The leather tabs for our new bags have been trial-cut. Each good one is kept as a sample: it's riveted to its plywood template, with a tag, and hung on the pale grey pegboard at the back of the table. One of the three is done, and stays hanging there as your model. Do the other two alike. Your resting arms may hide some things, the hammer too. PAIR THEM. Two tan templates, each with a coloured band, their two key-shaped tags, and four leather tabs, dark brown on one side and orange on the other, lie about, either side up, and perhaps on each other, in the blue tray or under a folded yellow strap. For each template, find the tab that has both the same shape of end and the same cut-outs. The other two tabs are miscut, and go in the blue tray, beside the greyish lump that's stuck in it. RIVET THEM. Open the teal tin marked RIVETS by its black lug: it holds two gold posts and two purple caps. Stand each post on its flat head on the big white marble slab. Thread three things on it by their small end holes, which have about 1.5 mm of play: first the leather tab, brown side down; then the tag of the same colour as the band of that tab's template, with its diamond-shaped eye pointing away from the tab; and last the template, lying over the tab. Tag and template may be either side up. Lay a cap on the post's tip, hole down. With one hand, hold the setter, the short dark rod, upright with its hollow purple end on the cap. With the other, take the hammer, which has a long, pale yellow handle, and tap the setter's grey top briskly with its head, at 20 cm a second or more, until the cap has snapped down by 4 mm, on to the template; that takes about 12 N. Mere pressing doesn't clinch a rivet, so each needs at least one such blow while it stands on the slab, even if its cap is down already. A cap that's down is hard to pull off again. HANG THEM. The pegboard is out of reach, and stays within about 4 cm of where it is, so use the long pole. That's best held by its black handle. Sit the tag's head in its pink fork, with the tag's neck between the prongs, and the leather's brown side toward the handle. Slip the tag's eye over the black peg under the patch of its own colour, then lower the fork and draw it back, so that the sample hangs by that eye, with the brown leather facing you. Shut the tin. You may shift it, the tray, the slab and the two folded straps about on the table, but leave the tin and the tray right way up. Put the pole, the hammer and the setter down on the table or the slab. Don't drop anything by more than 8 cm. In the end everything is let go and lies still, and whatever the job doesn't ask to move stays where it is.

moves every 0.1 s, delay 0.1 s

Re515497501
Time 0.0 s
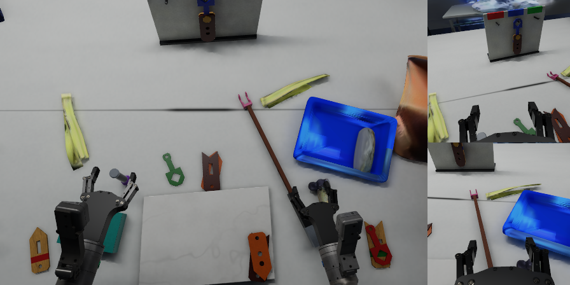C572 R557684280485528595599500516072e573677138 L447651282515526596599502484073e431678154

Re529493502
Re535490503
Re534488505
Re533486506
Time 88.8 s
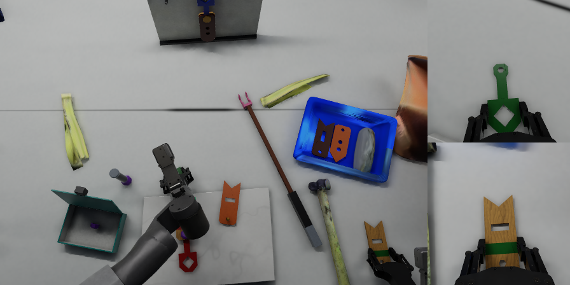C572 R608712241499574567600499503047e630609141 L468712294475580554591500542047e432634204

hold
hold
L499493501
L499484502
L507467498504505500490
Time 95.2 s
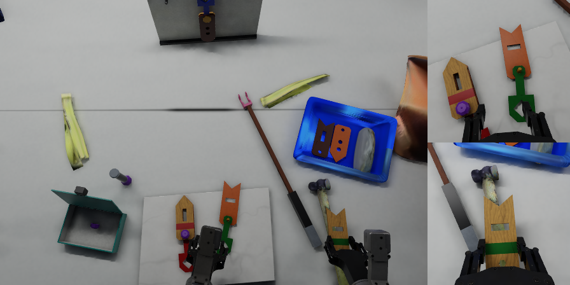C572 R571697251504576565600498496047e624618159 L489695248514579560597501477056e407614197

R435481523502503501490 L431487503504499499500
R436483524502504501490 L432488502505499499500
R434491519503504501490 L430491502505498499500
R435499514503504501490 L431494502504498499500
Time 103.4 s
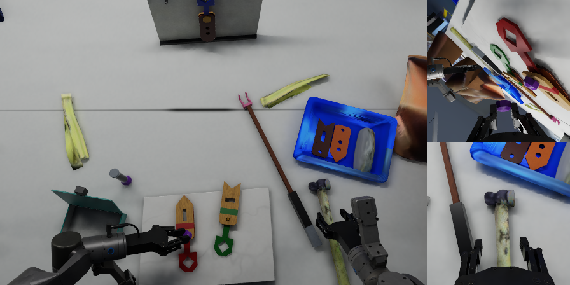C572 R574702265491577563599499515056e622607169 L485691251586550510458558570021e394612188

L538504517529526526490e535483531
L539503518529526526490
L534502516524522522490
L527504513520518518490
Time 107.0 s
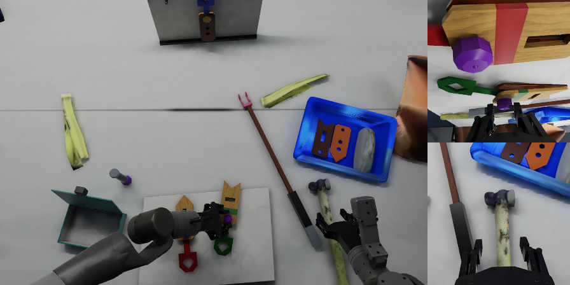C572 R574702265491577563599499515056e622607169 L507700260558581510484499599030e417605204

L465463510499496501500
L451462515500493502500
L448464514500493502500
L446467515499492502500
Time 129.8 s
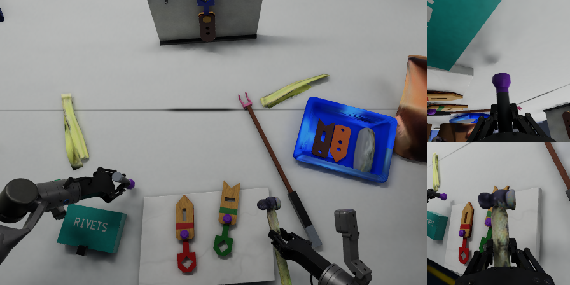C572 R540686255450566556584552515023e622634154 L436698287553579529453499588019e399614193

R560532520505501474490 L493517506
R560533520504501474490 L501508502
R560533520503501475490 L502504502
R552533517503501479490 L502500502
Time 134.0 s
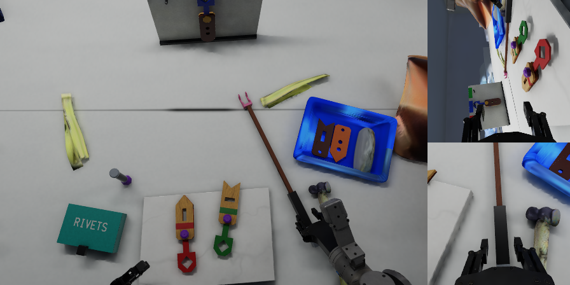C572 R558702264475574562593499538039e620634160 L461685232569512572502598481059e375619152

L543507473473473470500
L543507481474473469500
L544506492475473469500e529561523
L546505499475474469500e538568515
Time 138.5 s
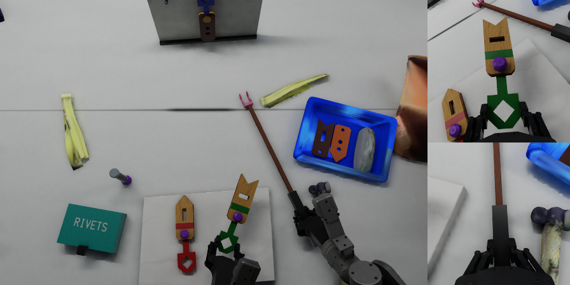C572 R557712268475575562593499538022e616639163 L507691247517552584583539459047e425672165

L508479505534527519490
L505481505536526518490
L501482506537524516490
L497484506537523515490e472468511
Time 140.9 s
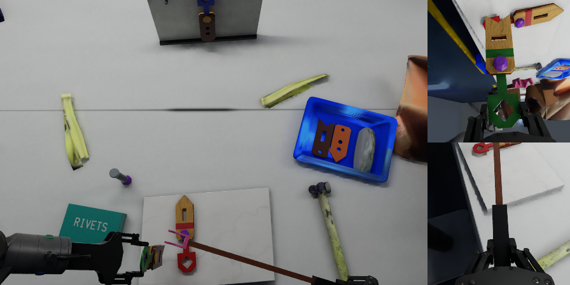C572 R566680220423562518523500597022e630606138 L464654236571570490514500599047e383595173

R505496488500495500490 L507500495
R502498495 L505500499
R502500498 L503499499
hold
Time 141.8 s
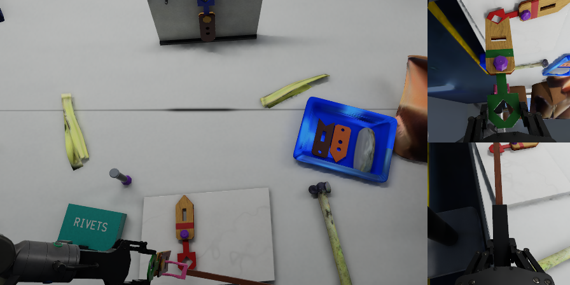C572 R567679217423562515518499598022e630604137 L469653235570570490515499599047e384594173

L514500497
L514501497
L514503497
L513505497
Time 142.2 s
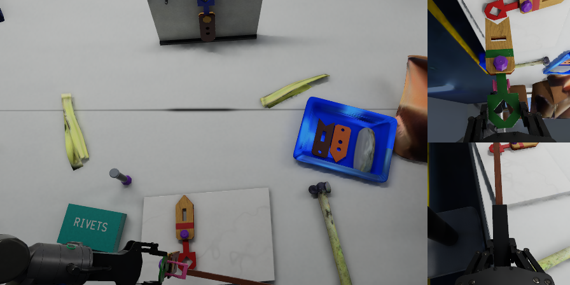C572 R567679217423562515518499598022e630604137 L474654234570570490515498599047e385594175

L508509497
L503512498e503498503
L501510499e503497503
L500508500
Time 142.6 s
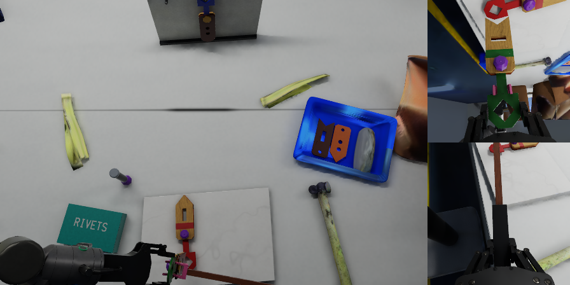C572 R567679217423562515518499598022e630604137 L476657233570570490516499599047e385594176

L500503500
hold
hold
hold
L500502500500501500515
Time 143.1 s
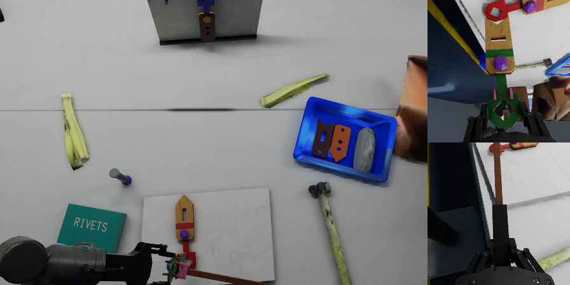C572 R567679217423562515518499598022e630604137 L476658233570570490516499599047e386593176

L500503500500501500515
L500503500500500500513
hold
L493494501
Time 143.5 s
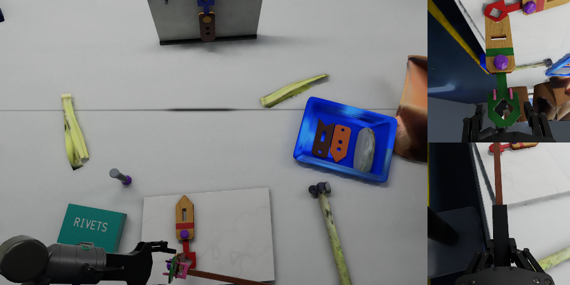C572 R567679217423562515518500598022e630604137 L476659233571570490516498599061e385594176

L485487502
L482487504492493494500
L482492504483487488500
R498497502 L490511503475480482500
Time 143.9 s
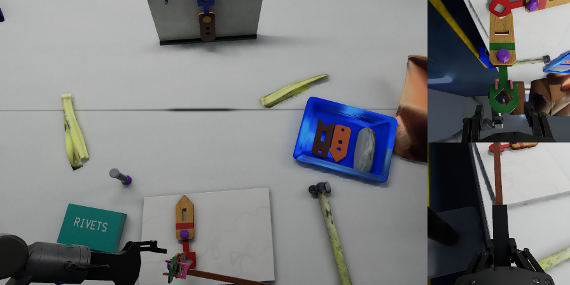C572 R567679217423562515518500598022e630604137 L471653234578562487508510599061e384596174

R498494503500501500490 L501525501470476476500
R495485509501503500490 L500523498481486486500
R493479513501505500490 L497513498494497498500
R491471518501507500490 L503509500487490487500
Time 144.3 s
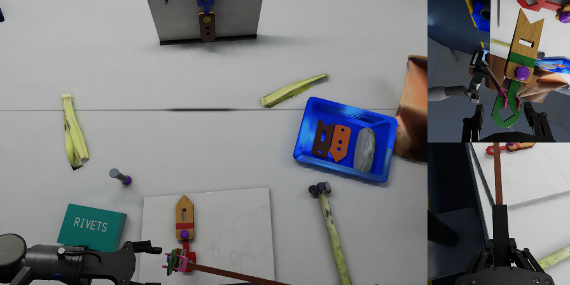C572 R566675220423562518523500597022e630603136 L471660234591542491492535593061e381604172

R489466520501508500490 L508518499475480474500
R487461525502509500490 L505531495469477472500
R485460527502511500490 L506529494468478472500
R483462530502512500490 L507526492468478472500
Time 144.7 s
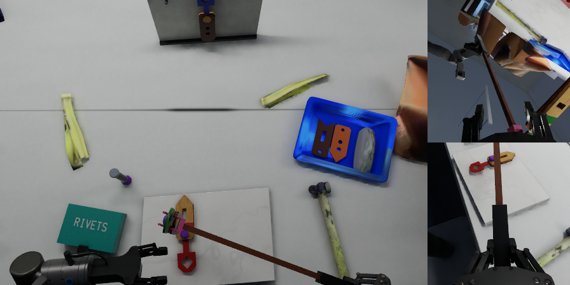C572 R562662229427562529538501593022e630603136 L474665235599501515489573568061e381614171

R482465531501512500490 L509525490467479473500
R481472533502513501490 L511522489467480472500
R480479533502513500490 L512518489468480471500
R481491531501513500490 L513516489468480471500e506536491
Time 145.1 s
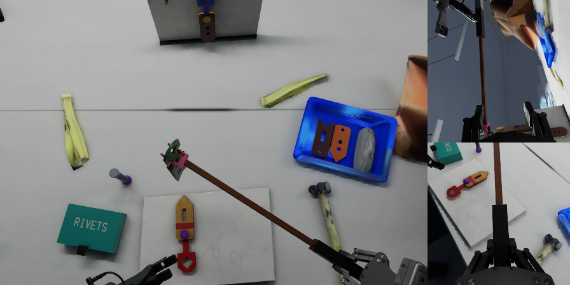C572 R556652243436563544557500582022e629607140 L477673234583478552510596525061e383626169

R479497532502512501490 L513514489469479471500e508538489
R480508532501513500490 L511512490469476472500
R479514532501513500490 L511512490469475473500
R479521530501512500490 L511509491470475472500
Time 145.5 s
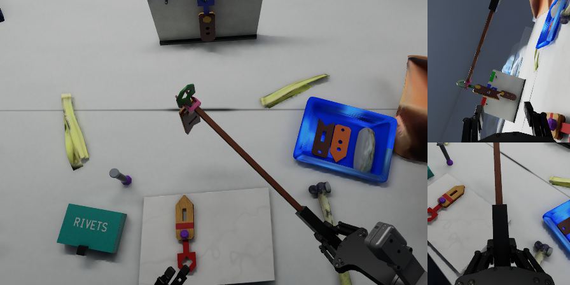C572 R549655257447562558573499569022e627617151 L480679232547483586546588492061e388642165

R480528530500513501490 L511509492471475472500e525551476
R481531531499513501490 L509509494472476471500e528553468
R480532531500513500490 L503512496471475469500
R480530531500514500490 L501513499471474470500
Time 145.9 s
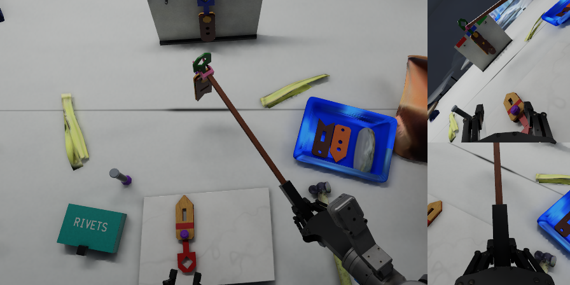C572 R543667271460562568585498552022e620630163 L482684230511513599582555484061e400661155

R479527530500513501490 L500513501471473472500e558552442
R479522532500513501490e468525529 L494518503468475473500e566545440
R480519533500514501490 L489524504465478473500
R480510534501514500490 L488519506472484478500
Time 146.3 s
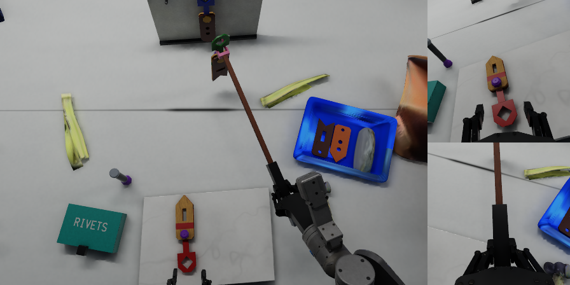C572 R535678283475562574594499533022e607641175 L482693231493558581599515498061e422677139

R480505533501514501490 L489518506477489483500e562511477
R481501531501512501490 L492514504488494491500e537504486
R483498529501511500490 L495510502497497497500
R487495525501510500490 L499507499
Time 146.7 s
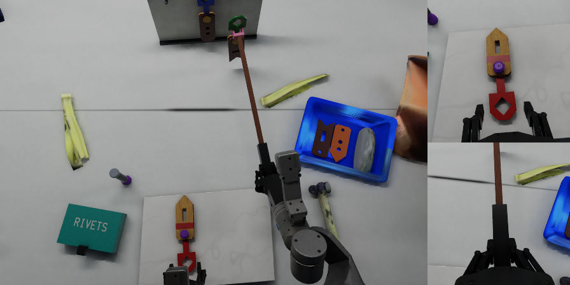C572 R529681295489562577599499514022e592647185 L480698232497573568600500505061e439681131

R488494520501508500490 L498503499
R493495514501505500490 L499501499e508500494
R495494509501503500490 Le509500493
R499494506
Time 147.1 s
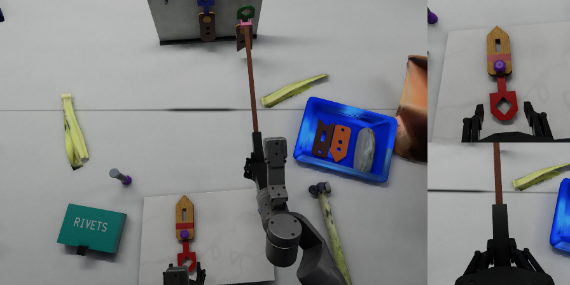C572 R526681300496563578600499506022e583648190 L479698232496573568600500505061e440681130

R499494504
R500494503
R500494503
R500494503
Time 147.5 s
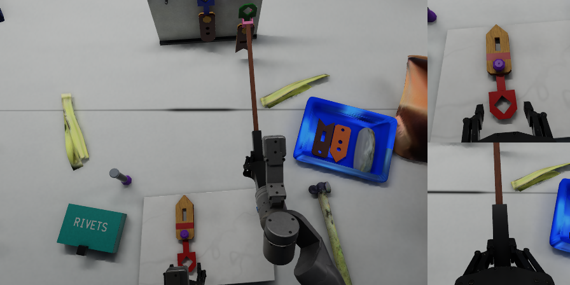C572 R526681301496563578600499506022e582648190 L479699232496573568600501505061e441681130

R500496502
hold
hold
hold
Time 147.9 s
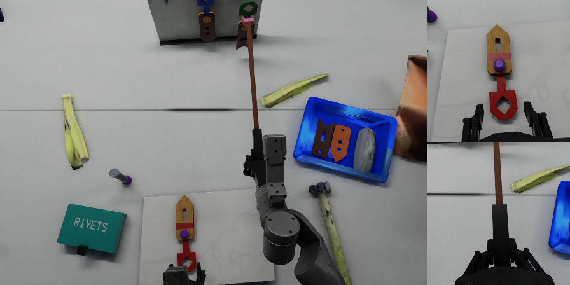C572 R526680301496562578600499505022e582648190 L479699232496573568600500505061e441681130

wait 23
R499500502 L500506504500499500500
R497499505 L500512507500498500500
R497500512 L499516507500498501500
R498501517 L499517505500498501500
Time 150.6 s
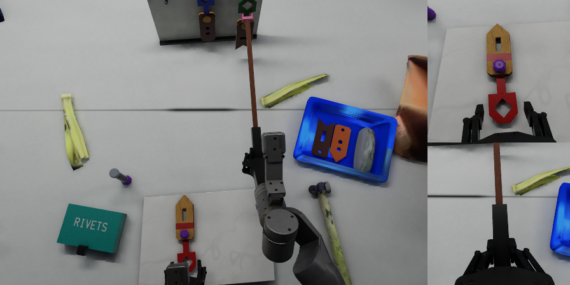C572 R524679304496562578600500506022e580647192 L479702234495573568600500508061e441681130

R500501519 L500513503e502500498
R500501519 L500508501e504500496
R500504517 L501505499
R501508515 L500503499
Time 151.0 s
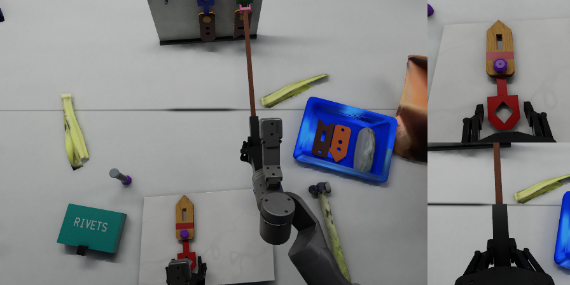C572 R524680312496562579600500506022e576644195 L479706235494573568600501508061e441681130

R502514508
R502517502
R501520496
R501521493
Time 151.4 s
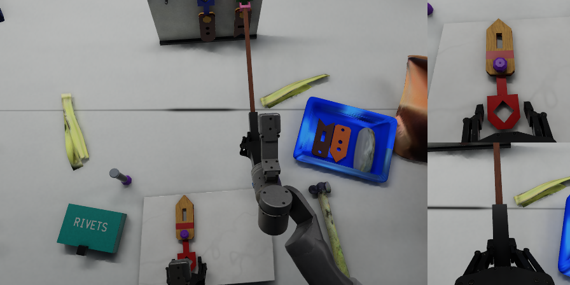C572 R524684314496561579600500505022e574644196 L479706235494573568600501508061e441681130

R501517485
R502512477
R502509476
R502508478
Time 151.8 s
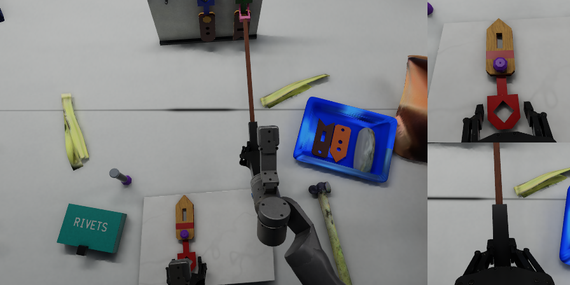C572 R524688307496561579600499505022e577647193 L479706235494573568600501509061e441681129

R501507484
R501507489 Le505500497
R501505494 Le505500497
R502504497
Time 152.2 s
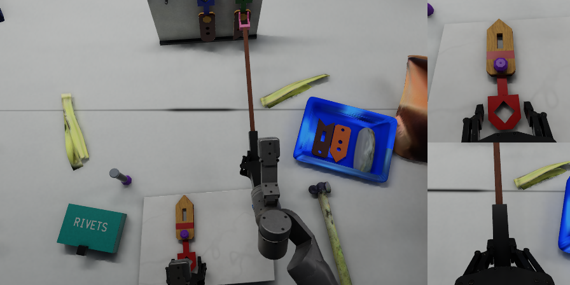C572 R524689303496561579600499506022e580649190 L479706235494573568600501508061e441681129

R501504498
R501504498
R501504498
R501504498
R501503499
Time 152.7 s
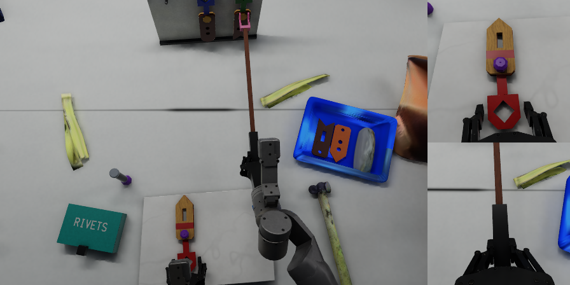C572 R524689303496562579600499506022e580650190 L479706235494573568600501509061e442681129

R501502499
R501502499
hold
hold
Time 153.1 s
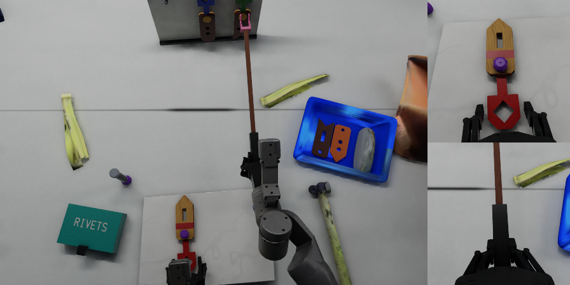C572 R525690303496562578600499505022e581650190 L479706235494573568600501509061e442681129

hold
R504499492500496500490 L500500500500500500460
R508498485500493500490 L500500500500500500460
R518498470500487500490 L500500500500500500460
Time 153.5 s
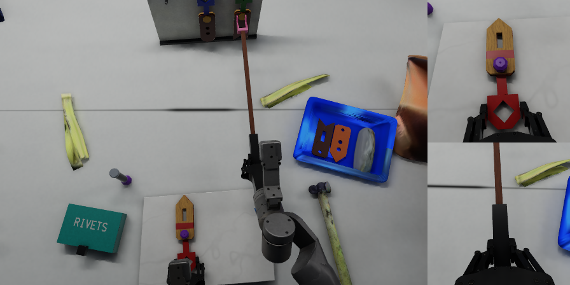C572 R526689300492562578599499510022e587648186 L479706235494573568600501509048e442681129

R522496456500482500490 L500500500500500500460
R529497450500480499490 L500489500500500500460
R527496450501478499490 L500479500500500500460
R529496450500479499490 L492470506506504514490
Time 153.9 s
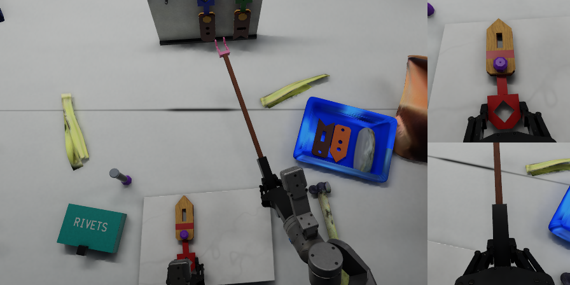C572 R535687280468561572592500540022e608641173 L479703234493574567600501508048e441681130

R529496451500479499490 L482465510512508529490
R529495452500479499490 L480467510516514537490
R529496452500480499490 L479469510518518540490e445493516
R529496453500480500490 L478464506520521540490e431483515
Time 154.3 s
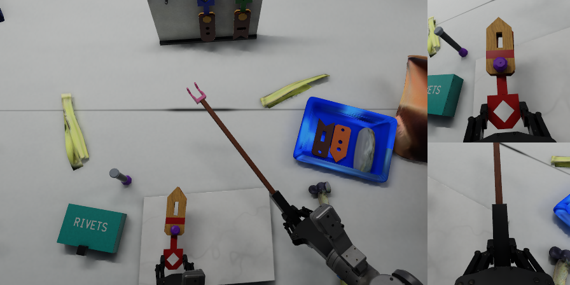C572 R545685260447561559574499567022e623626157 L469688239475547584587550498048e428677137

R529497452500479500490 L482461501520524538490
R530497453500479499490 L484450495523526536490
R531497453500480499490 L486442489525528533490e411429520
R531497453500480499490 L492441480528528530490e425420508
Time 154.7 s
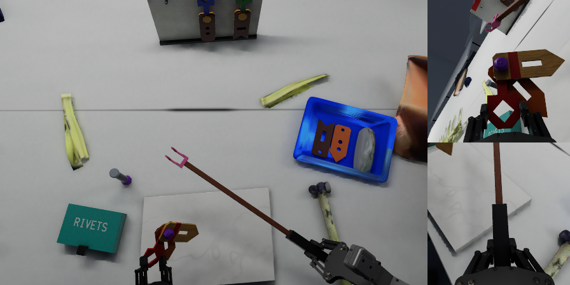C572 R555682239430561538548499588022e629614145 L463668237495505600549587498048e397660144

R531498452499480499490 L496445473529527529490
R527498459499484499490 L500462469530525528490
R523498466500487499490 L502473469532524527490
R516498477500491500490 L503494474527525530490
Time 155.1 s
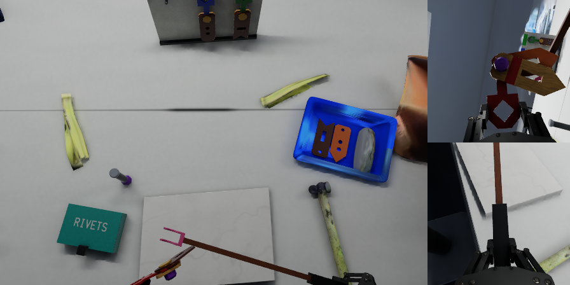C572 R565681221423561519523499597022e630607139 L464648224539465585516594531048e377631144

R511500486500495500490 L502505478524525534490
R505501492500497500490 L499514488523526534490
R502501497 L499518495523527532490
L496516505524528531490
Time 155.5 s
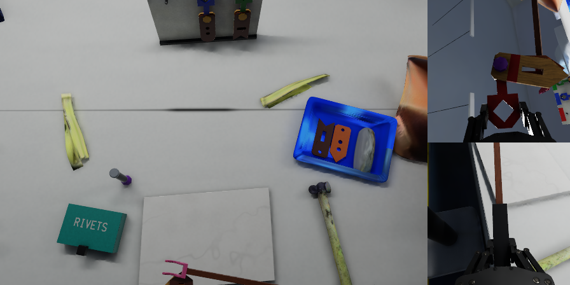C572 R567681217422561515518499598022e630605137 L467653215584472546494579561048e373619144

L495513511524529530490
L494506520523527532490
L493501525522524534490
L492492530525523534490
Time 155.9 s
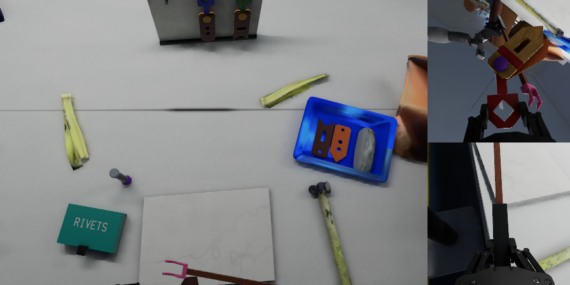C572 R567681217422561515518499598022e630605137 L466661219599512501493552585047e375621151

L492487532527523533490
L493481535530521530490
L494479535531520528490
L503481525524515520490
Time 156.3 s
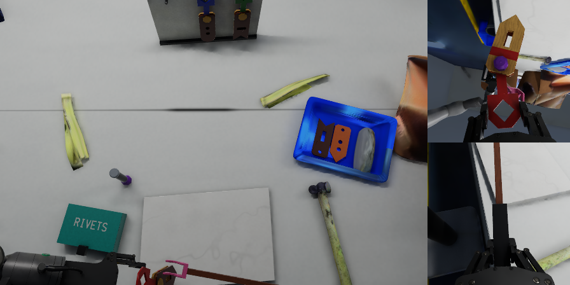C572 R568681217422561515518499598022e630605137 L462658232579559486508513599047e379620165

L510486515517510514490
L512494504508505506490e503484509
L511496499e501485503
L502501498
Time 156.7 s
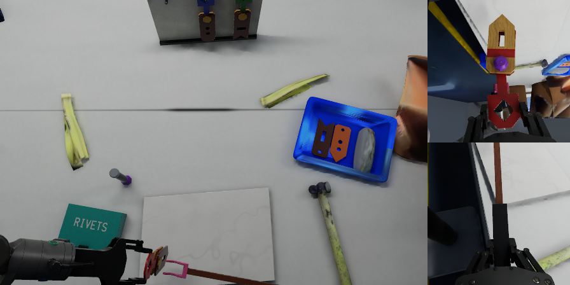C572 R568681217422561515518499598022e630605137 L466655235571570489516499599047e382613172

hold
hold
hold
hold
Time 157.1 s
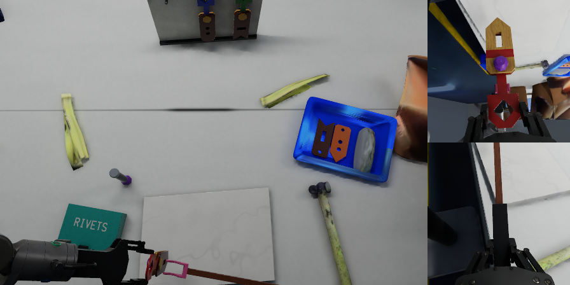C572 R568681217422561515518499598022e630605137 L466655235571570489516499599047e382612173

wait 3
L505499500
L510499500
L515500499
L516501498e503490506
L515502497e503488505
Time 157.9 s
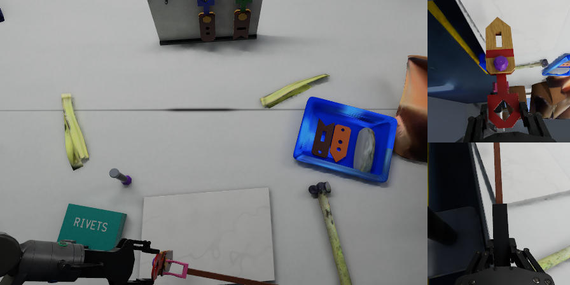C572 R568681217422561515518499598022e630605137 L471654235571569490515499599047e382611174

L512503497
L512503497
L512505497
L508509497
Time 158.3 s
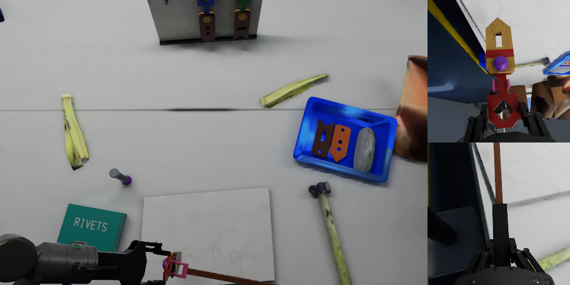C572 R568681217422561515518499598022e630605137 L475656234571570490515499599047e383609175

L503513498e501494502
L501511499e501492502
L499508500
L500503500
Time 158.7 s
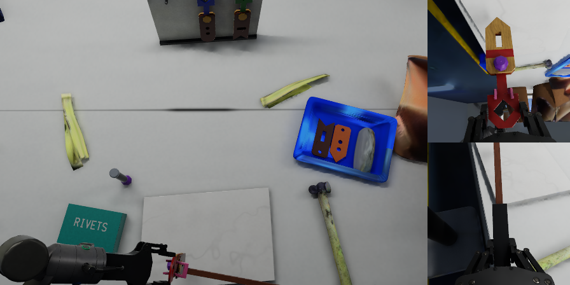C572 R568681217422561515518499598022e630605137 L476659234571570490515499599047e383608176

hold
hold
hold
L500502500500501500515
L501503500500501500515
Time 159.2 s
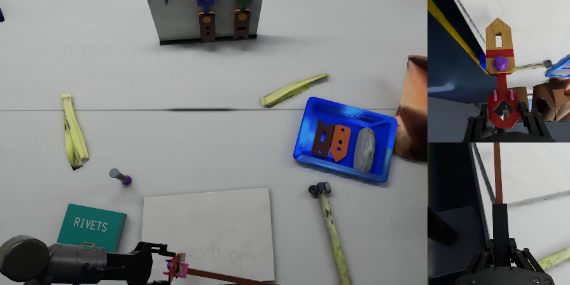C572 R568681217422561515518499598022e630605137 L476660234571570490516499599048e383608176

L500502500500500500513
hold
L495496501
L490491501
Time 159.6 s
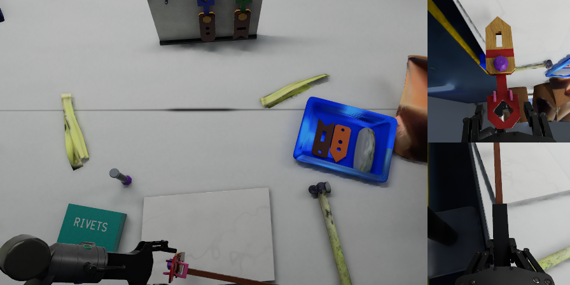C572 R568681217422561515518499598022e630605137 L476660233571570489516499599061e383607175

L483484503
L479479505e496487493
R498499503500501500490 L484483505e498486495
R496499506500502500490 L490490504
